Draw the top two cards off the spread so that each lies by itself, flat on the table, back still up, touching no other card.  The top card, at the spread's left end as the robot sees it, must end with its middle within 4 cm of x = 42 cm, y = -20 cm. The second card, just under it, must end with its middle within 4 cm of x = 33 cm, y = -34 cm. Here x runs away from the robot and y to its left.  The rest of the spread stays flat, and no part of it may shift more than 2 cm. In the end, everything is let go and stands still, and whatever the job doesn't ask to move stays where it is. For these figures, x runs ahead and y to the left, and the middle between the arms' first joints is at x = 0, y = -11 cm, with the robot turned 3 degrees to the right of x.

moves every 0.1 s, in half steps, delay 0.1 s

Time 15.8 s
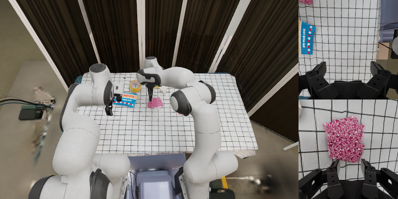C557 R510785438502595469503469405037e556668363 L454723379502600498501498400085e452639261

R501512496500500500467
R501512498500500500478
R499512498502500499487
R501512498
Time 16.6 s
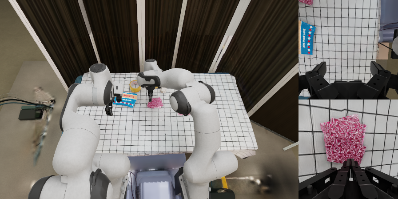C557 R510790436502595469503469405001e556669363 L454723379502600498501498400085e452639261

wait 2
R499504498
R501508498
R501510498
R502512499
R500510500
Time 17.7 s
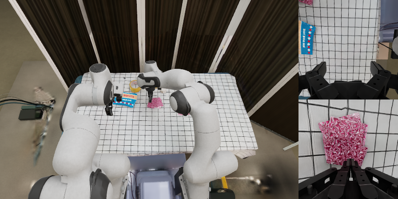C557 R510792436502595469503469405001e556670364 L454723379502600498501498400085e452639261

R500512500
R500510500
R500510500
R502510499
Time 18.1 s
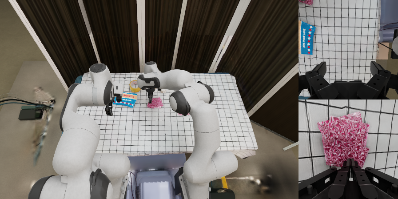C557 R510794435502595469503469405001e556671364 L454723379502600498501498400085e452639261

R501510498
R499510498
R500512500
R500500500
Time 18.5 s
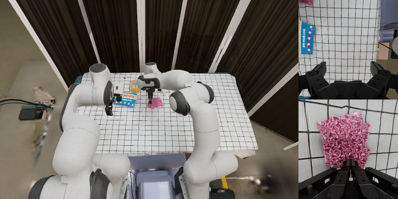C557 R510796435502595469503469405001e555671364 L454723379502600498501498400085e452639261

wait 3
R493502492
R487504483
R477506471
R473506466
R470506461
R467506458
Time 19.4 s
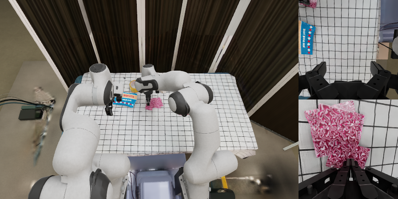C557 R505796430502595470503469405001e554669362 L454723379502600498501498400085e452639261

R465506454
R465504454
R476504453
R483502451
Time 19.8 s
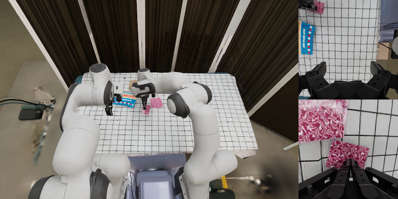C557 R498796421502595470503469405001e552666359 L454723379502600498501498400085e452639261

R506502448
R520502448
R542502452
R554502457
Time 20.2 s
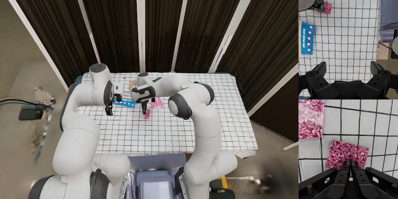C557 R500796411502595470503469405001e553661355 L454723379502600498501498400085e452639261

R563502467
R565502474
R568500482
R571500485
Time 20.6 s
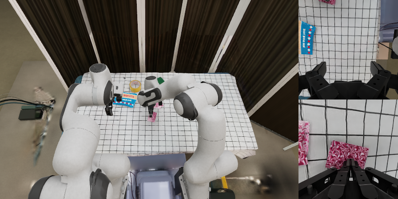C557 R512796405502595469503469405001e558655352 L454723379502600498501498400085e452639261

R566502489
R558502491
R544502493
R536502494
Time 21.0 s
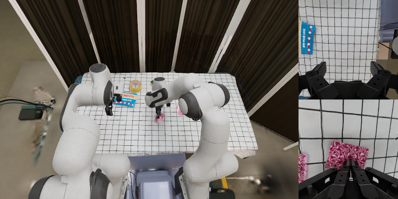C557 R525797403502595469503469405001e562651349 L454723379502600498501498400085e452639261

R525502495
R522502496
R514474498
R506446498
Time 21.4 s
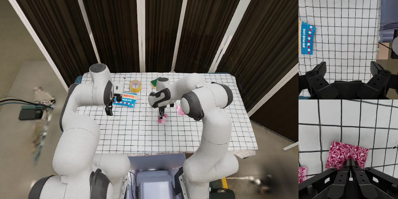C557 R530796402502595470503470405001e564650348 L454723379502600498501498400085e452639261

R499452498
R497482497
R501512498
R500508500
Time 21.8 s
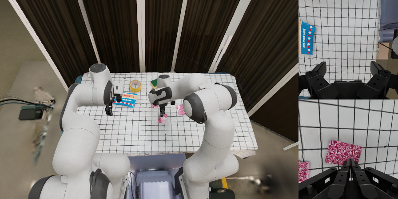C557 R531790402502595470503469405001e565646344 L454723379502600498501498400085e452639261

R499496502
hold
hold
hold
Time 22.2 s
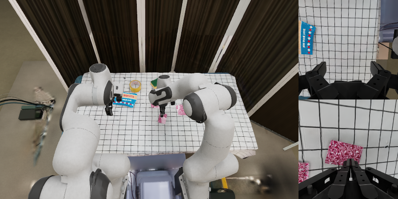C557 R531790402502595470503470405001e565647344 L454723379502600498501498400085e452639261

hold
R495500510e500504506
R481498535e494516521
R464496567e489532539
R449494594e480548554
R443494604498498501499e476560559
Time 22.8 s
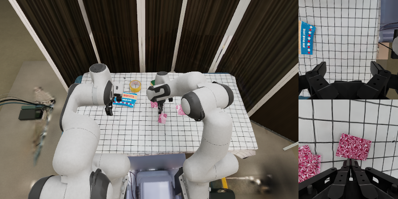C557 R526789411501595470503470405001e564651349 L454723379502600498501498400085e452639261

R444494606e473566558
R452496598e474568554
R460496583e476562545
R470498561499502496499e480550531
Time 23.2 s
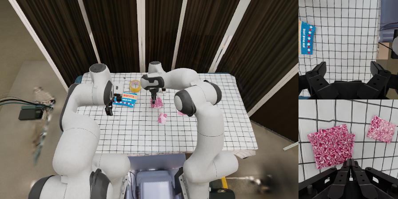C557 R515788431500595469505469405001e559663359 L454723379502600498501498400085e452639261

R484498536e487532519
R494500516e496514507
hold
hold
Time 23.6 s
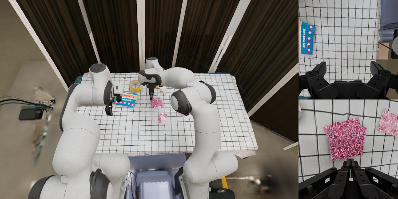C557 R511787438501595469503469405001e557669363 L454723379502600498501498400085e452639261

hold
hold
R507508496
R512514490
R515520487
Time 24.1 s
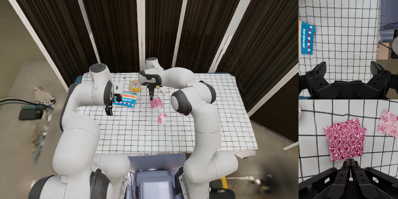C557 R512788438502595469503469405001e557669363 L454723379502600498501498400085e452639261

R517520487
R514520490502500501499
R512522492
R505518496
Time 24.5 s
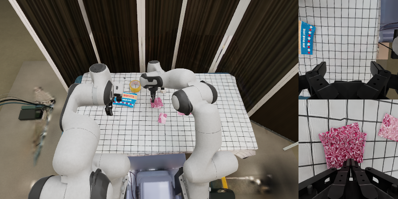C557 R515793435501595469503469405001e558669363 L454723379502600498501498400085e452639261

R502514499
R501512502
R501514502
R494508493
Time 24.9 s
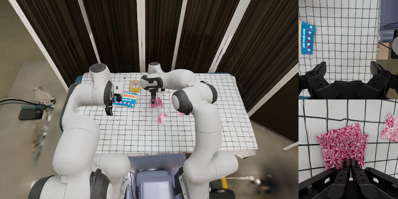C557 R516795435501595469503469405001e558669364 L454723379502600498501498400085e452639261

R485504486
R476504474
R471506467
R468506462
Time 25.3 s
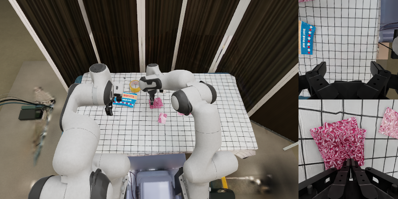C557 R512796431501595469503469405001e557668363 L454723379502600498501498400085e452639261

R465506460
R466504456
R467504453
R477502451
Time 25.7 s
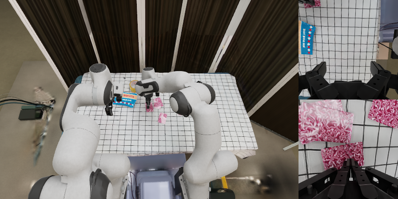C557 R505796423501595469503469405001e555666360 L454723379502600498501498400085e452639261

R484502446
R494502445
R500500444
R506500436
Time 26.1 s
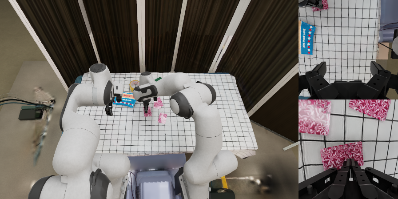C557 R502796413501595469503469405001e554661356 L454723379502600498501498400085e452639261

R508500429
R512500428
R514500429
R521500431
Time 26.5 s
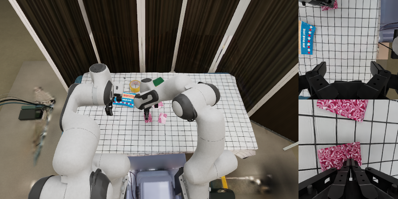C557 R503797399501595469503469405001e555654350 L454723379502600498501498400085e452639261

R525500430
R531500435
R536500439
R545500449
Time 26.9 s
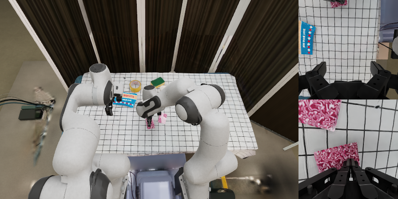C557 R509797385502595469503469405001e557648344 L454723379502600498501498400085e452639261

R550500458
R555500469
R556500477
R558500485
